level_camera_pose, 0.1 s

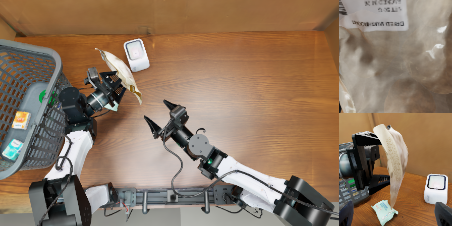R -42 646 217, -69 -3 72, 71 17 68, 81. L -157 650 331, 72 8 69, 7 -100 4, 92. Camera 902, 0 95 31, 100 0 0
R490662304431497572571517568081 L461662333572508569507400504092

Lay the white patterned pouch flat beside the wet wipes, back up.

R490662304431497572571517569079 L461660333572507569508400502088
